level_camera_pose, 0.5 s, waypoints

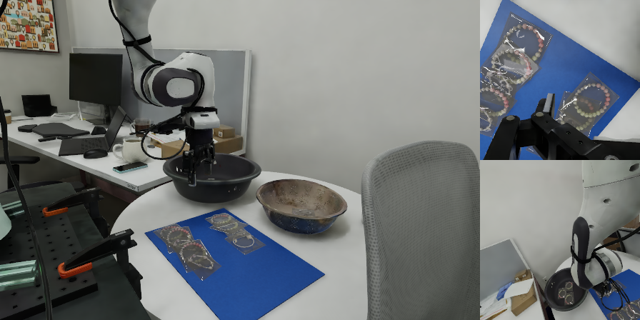R -98 313 782, 3 100 2, 37 -3 93, 87. Camera 447, 2 30 95, 100 -5 0
R475578445503600502537497593087

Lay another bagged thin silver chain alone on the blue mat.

R484598392500600500578500562088
